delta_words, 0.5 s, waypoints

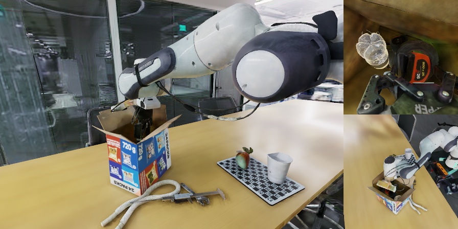R -132 328 695, -9 99 4, 23 -2 97, 88. Camera 489, -1 29 96, 100 2 0

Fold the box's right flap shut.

R right 3 up 137 away 1 tipaway 0 close 54
